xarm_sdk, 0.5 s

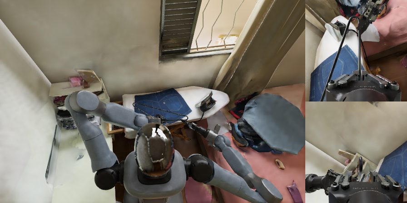R 361 -228 448, 60 80 0, 44 -33 -83, 41. L 378 -118 425, 37 -60 -71, -87 3 -48, 7. Camera -152 16 1485, 55 -4 -83, -7 -100 0
right.set_servo_cartesian([360.5, -227.8, 448.5, -90.3, -33.6, -36.6])
right.set_gripper_position(339)
left.set_servo_cartesian([377.8, -117.6, 425.5, -145.6, -31.0, -111.6])
left.set_gripper_position(55)

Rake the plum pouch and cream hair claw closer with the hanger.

right.set_servo_cartesian([366.9, -217.6, 449.8, -90.0, -33.6, -36.6])
right.set_gripper_position(330)
left.set_gripper_position(0)
